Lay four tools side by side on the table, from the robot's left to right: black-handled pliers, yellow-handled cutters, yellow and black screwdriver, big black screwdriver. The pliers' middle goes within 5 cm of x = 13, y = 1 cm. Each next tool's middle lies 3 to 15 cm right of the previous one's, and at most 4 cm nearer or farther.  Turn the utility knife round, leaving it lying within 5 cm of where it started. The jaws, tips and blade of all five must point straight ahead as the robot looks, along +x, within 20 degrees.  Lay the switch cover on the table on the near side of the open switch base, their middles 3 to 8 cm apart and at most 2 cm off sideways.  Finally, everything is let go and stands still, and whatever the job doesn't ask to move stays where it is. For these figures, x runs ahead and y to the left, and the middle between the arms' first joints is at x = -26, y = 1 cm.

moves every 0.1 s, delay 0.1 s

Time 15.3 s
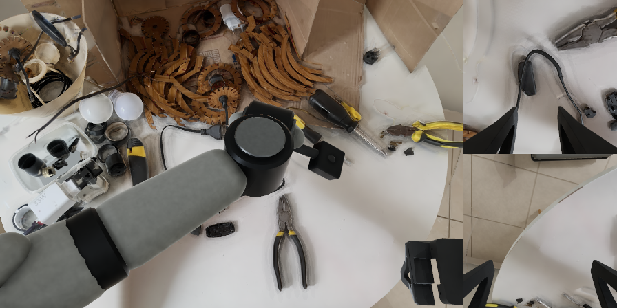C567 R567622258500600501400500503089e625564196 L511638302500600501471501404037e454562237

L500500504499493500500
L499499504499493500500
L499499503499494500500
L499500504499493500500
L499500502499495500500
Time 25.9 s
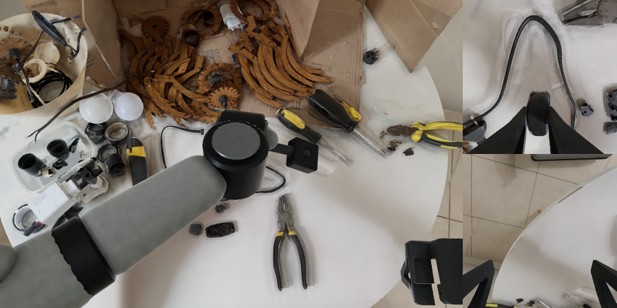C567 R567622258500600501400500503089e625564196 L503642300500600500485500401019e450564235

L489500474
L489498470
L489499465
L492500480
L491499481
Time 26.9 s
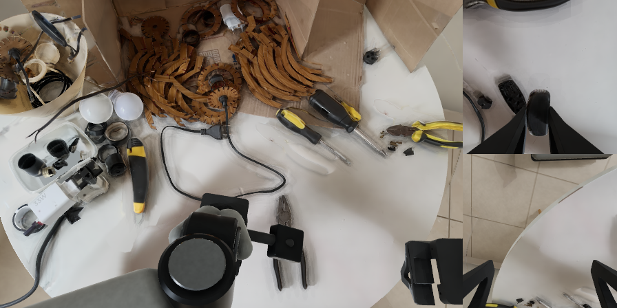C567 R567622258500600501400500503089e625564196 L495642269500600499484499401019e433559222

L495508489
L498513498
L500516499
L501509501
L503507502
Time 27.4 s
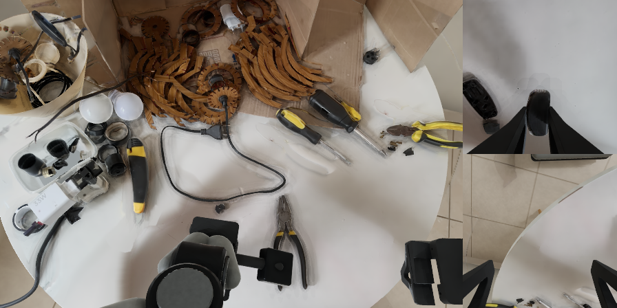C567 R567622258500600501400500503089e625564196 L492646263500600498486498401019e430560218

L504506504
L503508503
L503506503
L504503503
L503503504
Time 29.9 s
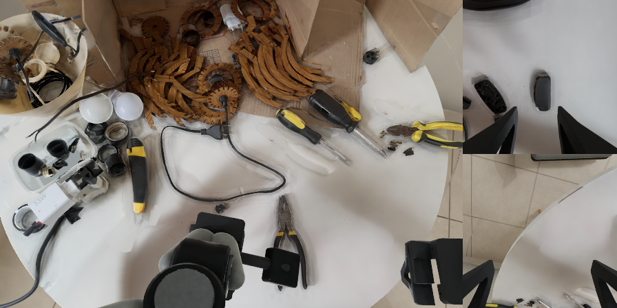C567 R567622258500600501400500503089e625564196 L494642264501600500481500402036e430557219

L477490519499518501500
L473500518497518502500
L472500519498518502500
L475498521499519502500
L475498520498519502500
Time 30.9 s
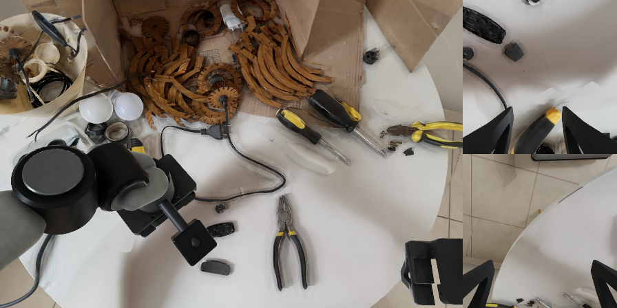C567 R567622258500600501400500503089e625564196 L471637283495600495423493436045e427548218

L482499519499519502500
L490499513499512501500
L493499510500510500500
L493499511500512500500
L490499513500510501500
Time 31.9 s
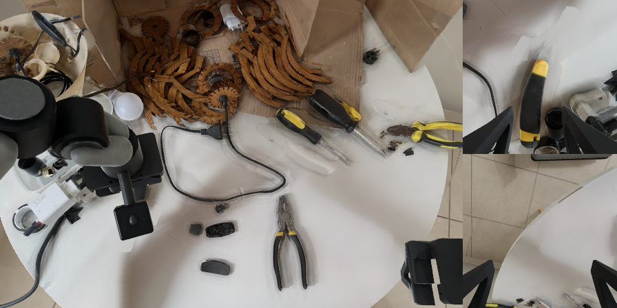C567 R567622258500600501400500503089e625564196 L459636293489599496405488470045e433551225

L501500505500504499500
L499499505501504499500
L499500505501504500500
L499500504500503500500
L501500502
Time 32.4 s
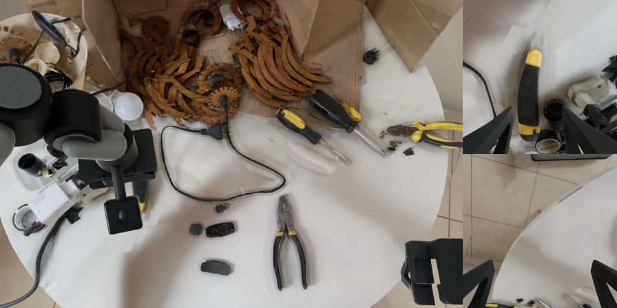C567 R567622258500600501400500503089e625564196 L456636296487599497404487477045e435552227

L502500501
L503500501
L503500501
L503500501
L502500501
hold
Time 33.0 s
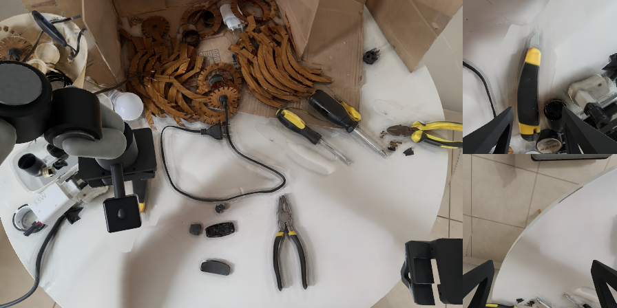C567 R567622258500600501400500503089e625564196 L457636296488599497403487478045e435552228

hold
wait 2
L501510503
L502520506
L504524502
L505523499
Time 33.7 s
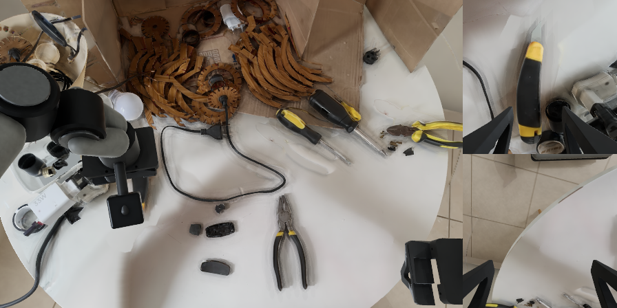C567 R567622258500600501400500503089e625564196 L456640298487599498403487477045e437555229

L502518500
L500516499
L502513499
L502511500
L501507500
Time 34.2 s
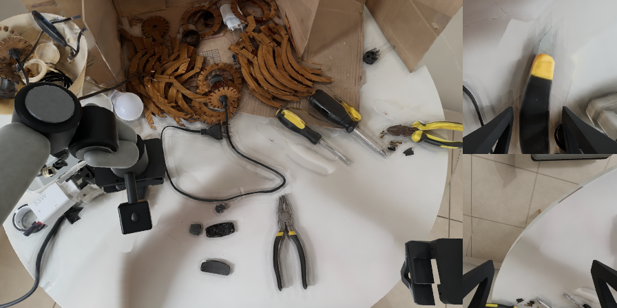C567 R567622258500600501400500503089e625564196 L457648298488599497403487478045e440560230

L501505499
L500503500
hold
L501500500500500500460
L501500500500501500460
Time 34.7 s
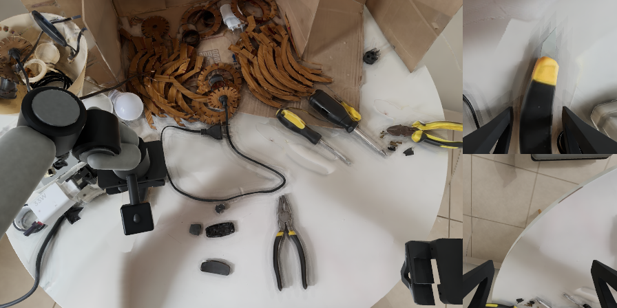C567 R567622258500600501400500503089e625564196 L457650298488599497403488478038e440562231

L500500500500500500470
L501500500500500500473
L501500500500500500473
L500500500500500500473
L500488500
L500476500
L497461502
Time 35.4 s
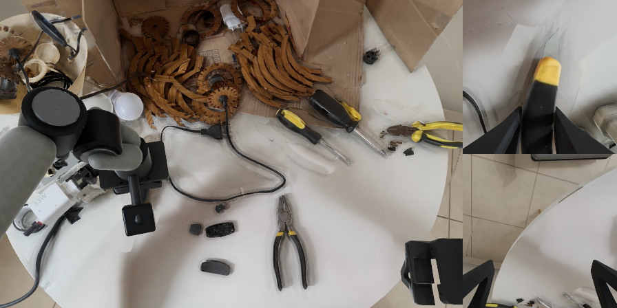C567 R567622258500600501400500503089e625564196 L459649297489599496403489479028e440560230

L494451505
L494449505
L495452503
L495472502
L496488502
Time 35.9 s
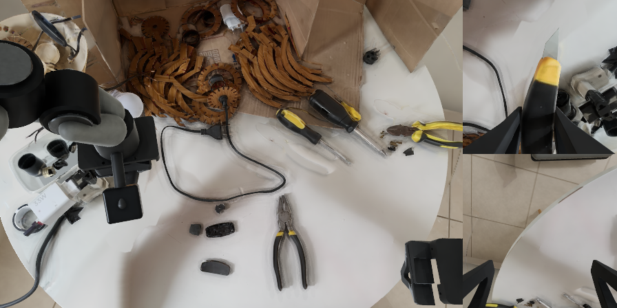C567 R567622258500600501400500503089e625564196 L459629298489599497403489478028e436549229

L497498500
L497500499
L497500499
L498500499
L498500499
L498500499
hold
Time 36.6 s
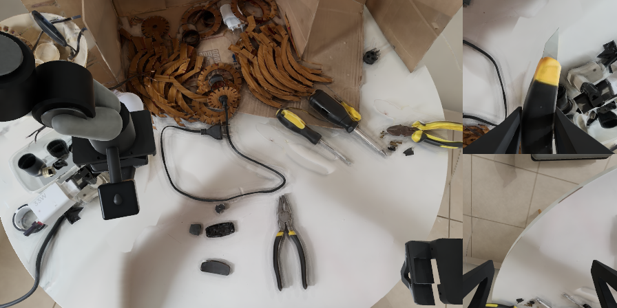C567 R567622258500600501400500503089e625564196 L458627298489599497403488478028e436548228

hold
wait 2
L501499499501493497490
L503500498502486494490
L501500499503482492490
L501500498504482491490
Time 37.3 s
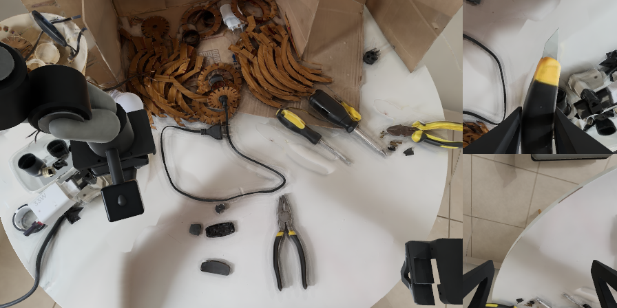C567 R567622258500600501400500503089e625564196 L459627297493600498406493467028e433547226

L500500499503473495490
L499500500501465498490
L498499500500455500490
L498497501501449500490
L498496502501447501490
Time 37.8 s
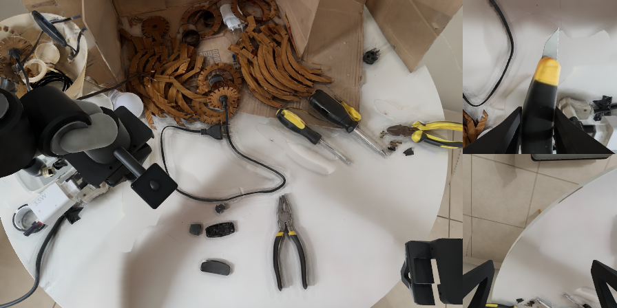C567 R567622258500600501400500503089e625564196 L460628297501600499434500425028e428544220

L499496502501447501490
L501497502501447500490
L504498503501448499490
L506499503501448499490
L506499503501447500490
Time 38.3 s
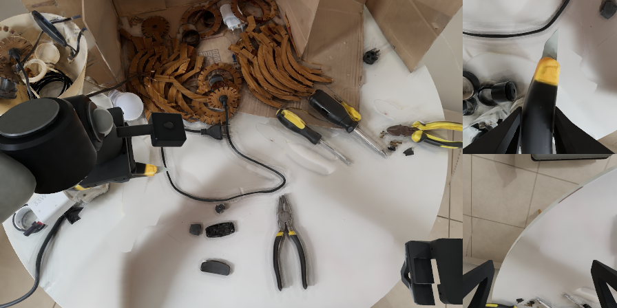C567 R567622258500600501400500503089e625564196 L457627297500600499533499406028e430546221

L506502501500447500490
L505505499499447499490
L505508496498454499490
L503503496498453500490e529446520
L502495497497454497490e532432518
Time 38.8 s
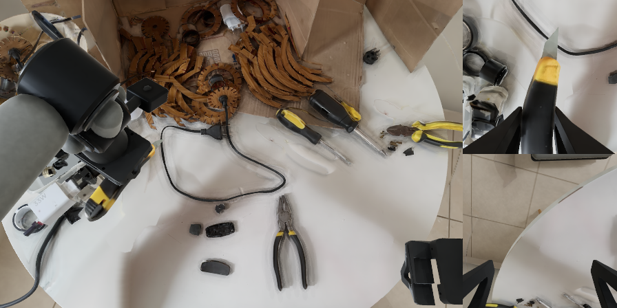C567 R567622258500600501400500503089e625564196 L459630297501600500586499449028e436556228

L498485505500452496490e531431515
L487475513502450497490e527439509
L480474517503453498490e521450504
L480492517503466499490e517473504
L487512513503482500490
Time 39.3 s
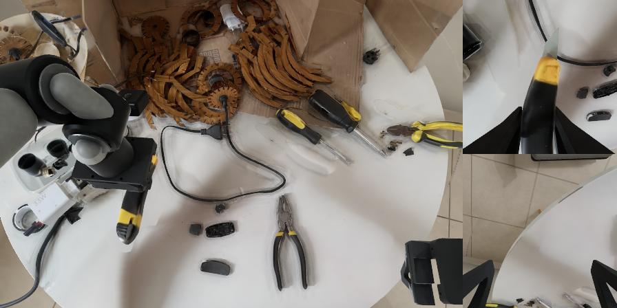C567 R567622258500600501400500503089e625564196 L463632293512599495598487488028e443541232

L500527506501495500490
L508532498
L504524499e515508508
L501516501e515502506
L502511504
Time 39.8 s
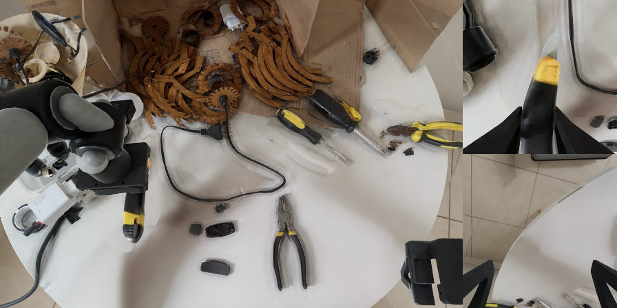C567 R567622258500600501400500503089e625564196 L459642295512599499599488504028e449544235

L505510506
L503508502
L502508500
L502507501
L501506502e510500504
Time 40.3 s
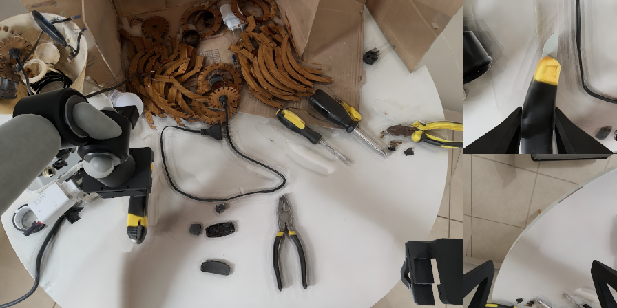C567 R567622258500600501400500503089e625564196 L459647295512599499599488504028e452546236

L501505502e511499504
L502503502
L505501505
L503503503
L501504502
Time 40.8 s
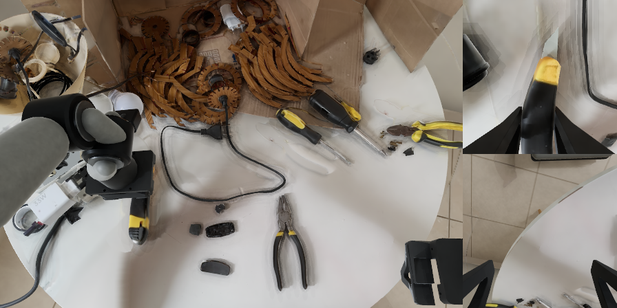C567 R567622258500600501400500503089e625564196 L459649295512599499599488503028e454547237

L501502502
L501501502
L501500501500500500514
L502500500500500500513
L502500500500500500512
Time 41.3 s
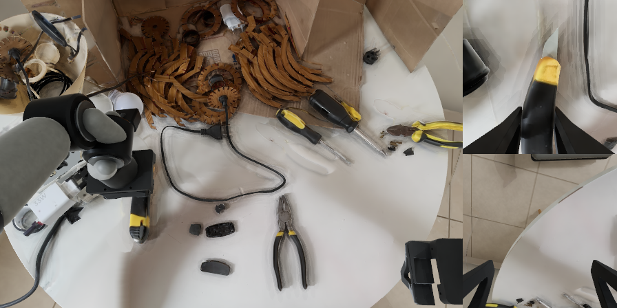C567 R567622258500600501400500503089e625564196 L459650296512599500599488504033e455547238

hold
hold
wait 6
L500484501
L500468501
L498451502
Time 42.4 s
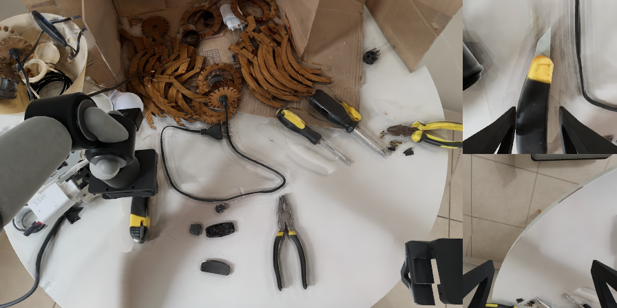C567 R567622258500600501400500503089e625564196 L461648296513599500599487503039e455546237

L491444500
L493465499
L495486500
L497501496
L497502495
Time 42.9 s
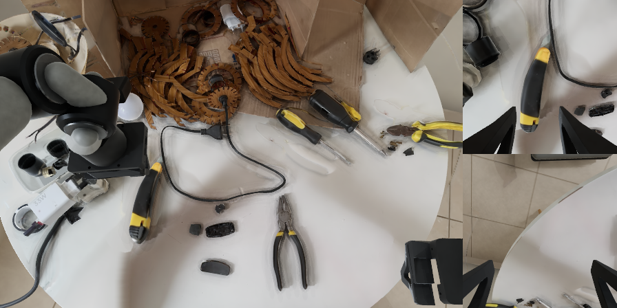C567 R567622258500600501400500503089e625564196 L461631298512599502599488503039e451535234

L497501496
L498501497
L499501498
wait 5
R500500502500501500500e500500501
R501500507499504502500e499501502
R502500515499509504500e498502505
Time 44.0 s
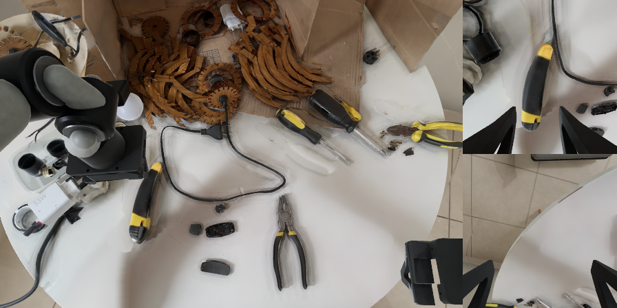C567 R567622258500600501400500503089e625564196 L460631297512599501599488503039e451535234

R503501524498514506500e496504507
R501501529497517509500e495505510
R501501536497520510500e493505513
R502501541497523511500e492504516
R502501544496524512500e490504518
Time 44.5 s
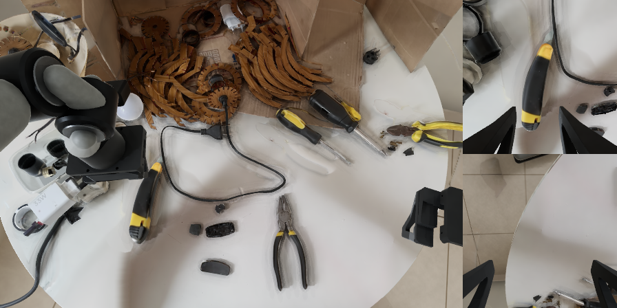C567 R569624271489599497405490531089e623566201 L460631297512599501599488503039e451535234

R503502547496526512500e488503521
R503503549495527512500e487502524
R503504549495526511500e485500525
R504506549495527510500e483498527
R504506548495527509500e482495527
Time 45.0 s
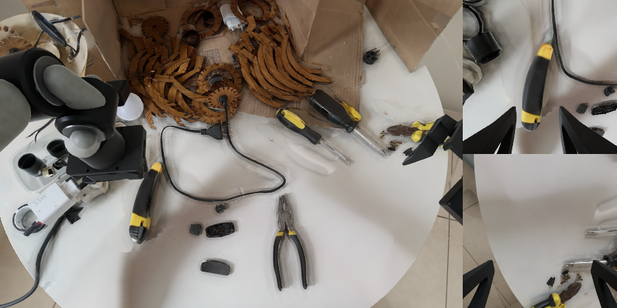C567 R573627291471596497429481568089e618567210 L460631297512599501599488503039e451535234

R505507545495526507500e480493528
R507507542496525504500e479490527
R507507538496523502500e478488527
R510506534496522501500e478487526
R512504531497521500500e478486524
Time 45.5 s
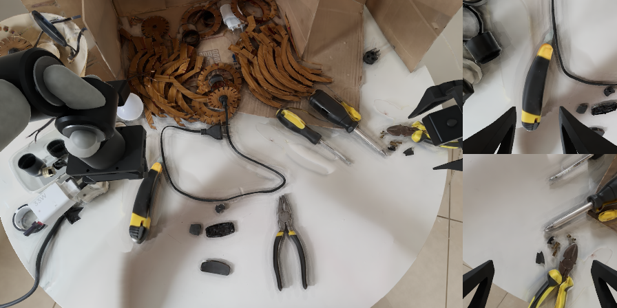C567 R579634313463593503472486595089e608563224 L460631297512599501599488503039e451535234

R513502527498520498500e478485521
R513501523498518496500e479485519
R513498519499515496500e481486516
R512496516500513496500e483487513
R511496512500510496500e486489510
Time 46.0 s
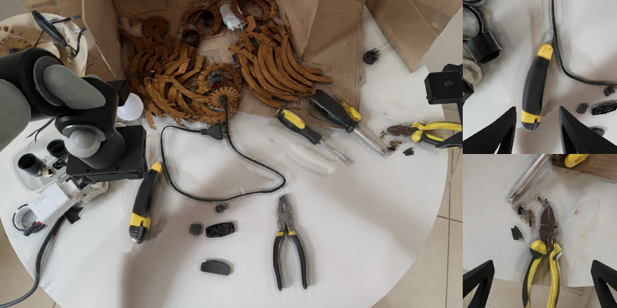C567 R587636322469595509500491600089e599557233 L460631297512599501599488503039e451535234

R508496509500507497500e489492508
R503497506500505499500e493495505
R500499503e497498502
R498500502
R498500502
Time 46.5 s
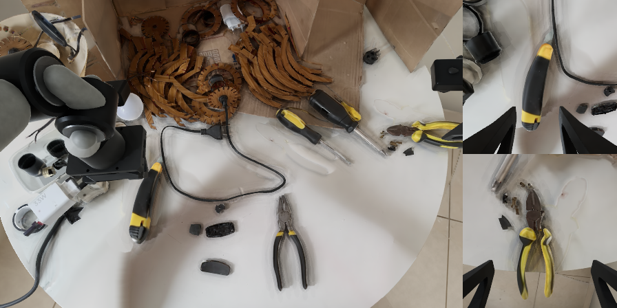C567 R591635325474596511511492599089e595553236 L460631297512599501599488503039e451535234

hold
hold
hold
hold
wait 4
R500506499500500500472
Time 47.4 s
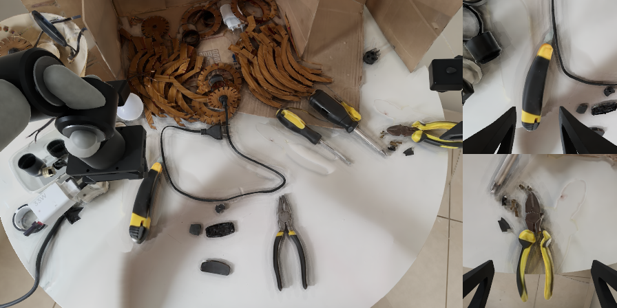C567 R591636326474596511512492599089e594554236 L460631297512599501599488503039e451535234

R499512498500500500472
R498516498500500500484
R497517496
R497517496
R497517498
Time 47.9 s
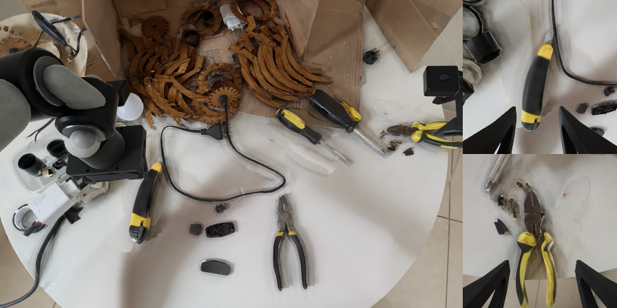C567 R591640326475596512513491599060e593556237 L460631297512599501599488503039e451535234

R497518497
R496515496
R497514497
R499513499
R498513498
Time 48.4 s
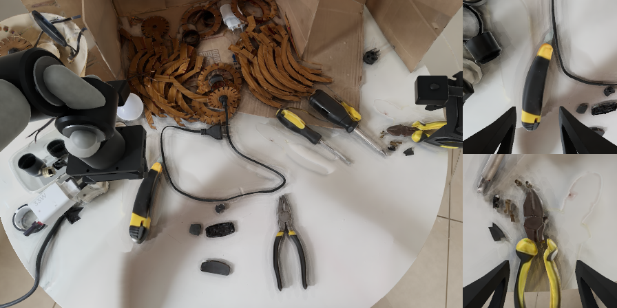C567 R590645326475596512513491599060e590559238 L460631297512599501599488503039e451535234

R497513496
R497511496
R498510496
R499509496
R498508495
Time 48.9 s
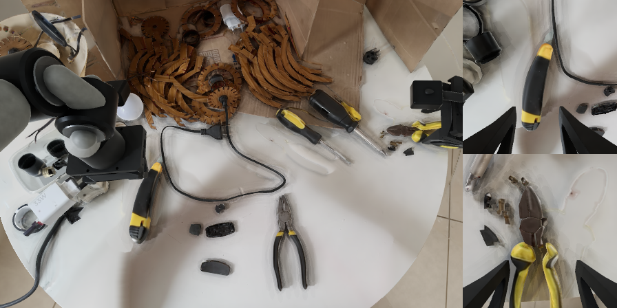C567 R590649326475596513514490599060e589563238 L460631297512599501599488503039e451535234

R498506495
R498505496499499500460
R498504496499499500460
R499503497499499500460
R500503497499499500460
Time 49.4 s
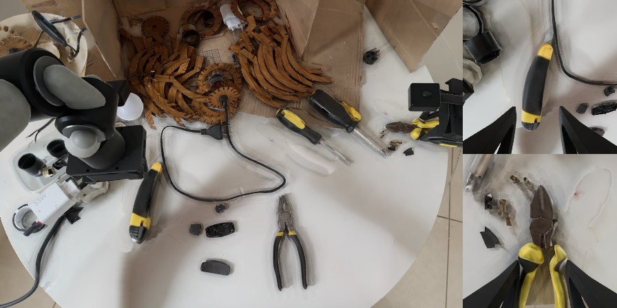C567 R590650326475596513513490599042e588563238 L460631297512599501599488503039e451535234

R500503497499499500460
R500504497499499500460
R500497497
R500491497
R501489500
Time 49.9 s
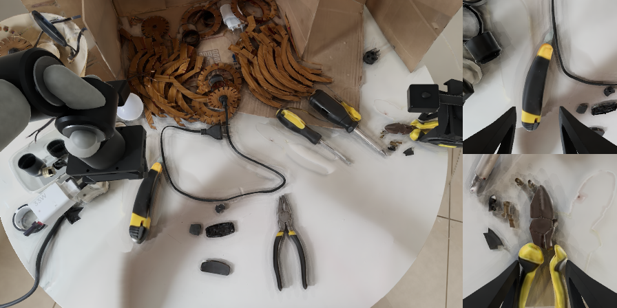C567 R589650325475596512512491599042e588563238 L460631297512599501599488503039e451535234

R506485503
R507479506
R506475507503502500490
R503475510503501500490
R502481509503500500490
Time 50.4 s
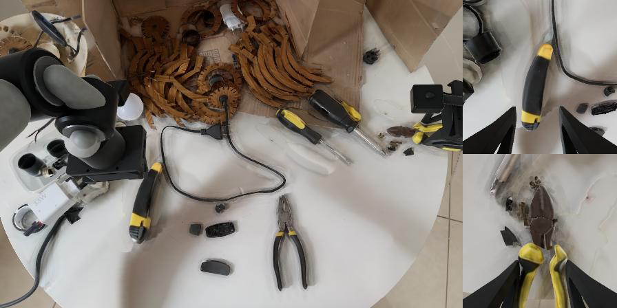C567 R589647323474596509512494599042e591559237 L460631297512599501599488503039e451535234

R502489507
R502492505
R502493505
R501493504
R501493505
R501494504
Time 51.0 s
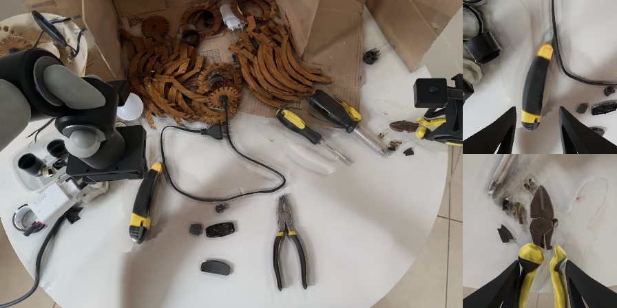C567 R589645324475596510512492599042e591557237 L460631297512599501599488503039e451535234

R501495503
R500497501
hold
hold
hold
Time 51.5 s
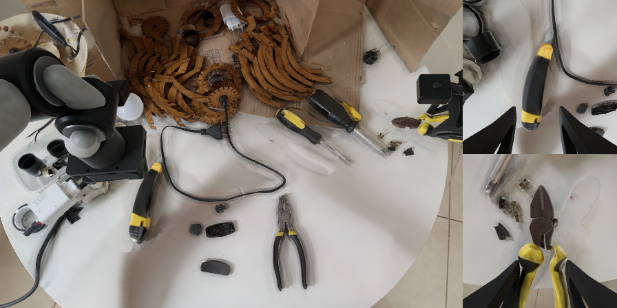C567 R590643325475596512512491599042e591557237 L460631297512599501599488503039e451535234

hold
hold
hold
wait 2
R496500496499504500490
R492500492498508500490
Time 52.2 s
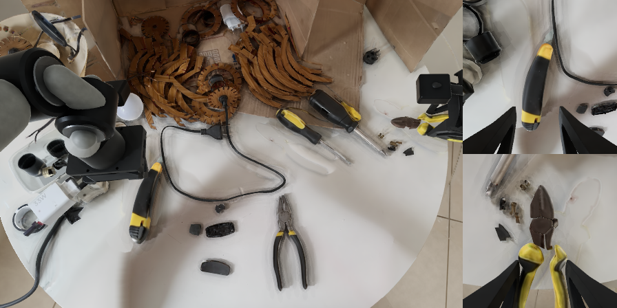C567 R589643324474596511513492599042e592556237 L460631297512599501599488503039e451535234

R489498493499509500490
R494496496500507500490
R495496495500507500490
R494498493499508500490
R491500491499508500490
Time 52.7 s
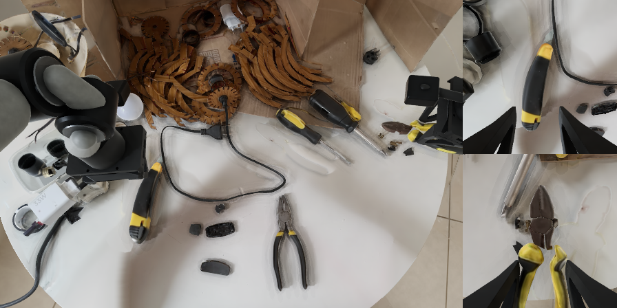C567 R584643321475596511525495597042e596553234 L460631297512599501599488503039e451535234

R490499492499509500490
R495498495499506500490
R495498496500506500490
R494499493499508500490
R490500491499508501490
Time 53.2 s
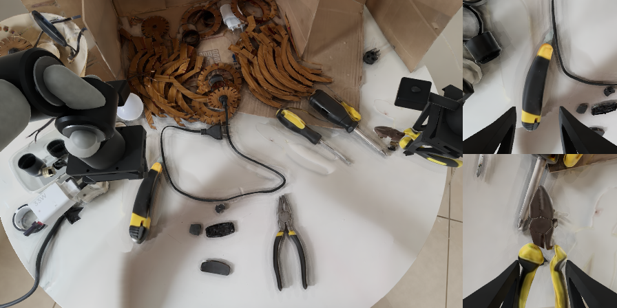C567 R580643317476596512537498593042e598552232 L460631297512599501599488503039e451535234

R489500492499508501490
R494499495499506500490
R495500494499506500490
R493499494500508500490
R489500491499508501490
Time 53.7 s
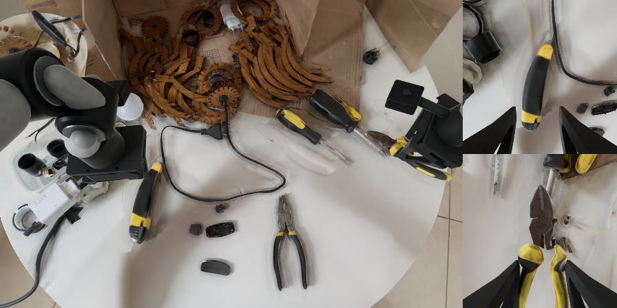C567 R575642312476596512550502587042e600551231 L460631297512599501599488503039e451535234

R489500491499508501490
R494502493499506500490
R495503492499506500490
R493503491498508501490
R489503489498509502490
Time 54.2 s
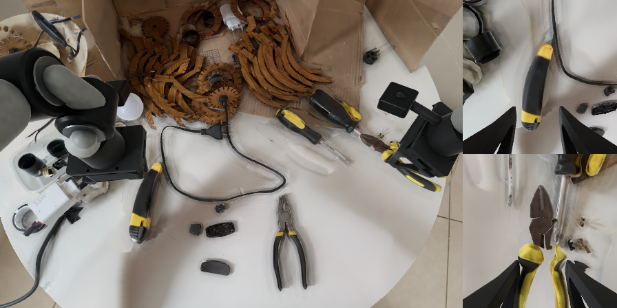C567 R570641308476596513560504580042e601550230 L460631297512599501599488503039e451535234

R488501491499509501490
R493501494499506501490
R493501495499506501490
R493501494499508501490
R488501491499509502490
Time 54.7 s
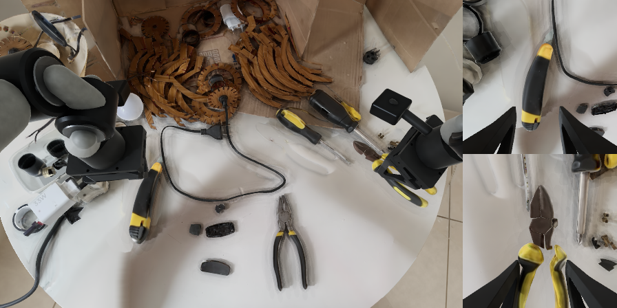C567 R565642304476596513570508571042e602552229 L460631297512599501599488503039e451535234

R488501490499509502490
R494502493499506501490
R495502494499506501490
R493502493500508501490
R488501491499509502490
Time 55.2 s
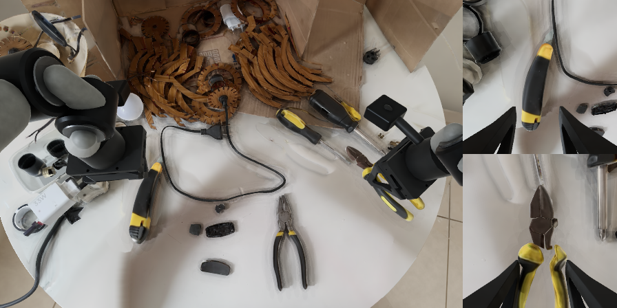C567 R561642300475596514577511563042e603555228 L460631297512599501599488503039e451535234

R488502490499509502490
R494503493499506501490
R493502493499506501490
R493501493499508501490
R488500491499509502490
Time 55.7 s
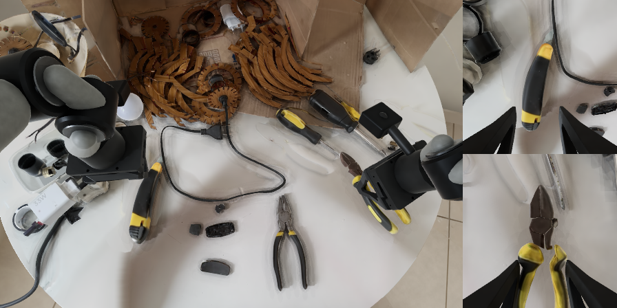C567 R556641295475596516585514551042e604559226 L460631297512599501599488503039e451535234

R489501491500509502490
R493502494500506501490
R494502494500506501490e499487501
R492501493500508502490e493465507
R491498494500509502490
